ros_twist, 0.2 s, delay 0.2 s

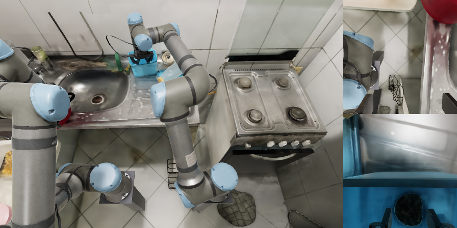R 679 144 141, -1 0 -100, -23 97 0, 48. L 160 369 400, 7 0 -100, 99 8 7, 88. Camera -196 -25 981, 53 0 -85, 0 -100 0

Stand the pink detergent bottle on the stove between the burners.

right_twist: {linear: {x: 0.003, y: 0.001, z: 0.002}, angular: {x: 0.00, y: 0.00, z: 0.00}}
right_gripper: {position: 0.048}
left_twist: {linear: {x: 0.000, y: 0.000, z: 0.000}, angular: {x: 0.00, y: 0.00, z: 0.00}}
left_gripper: {position: 0.087}
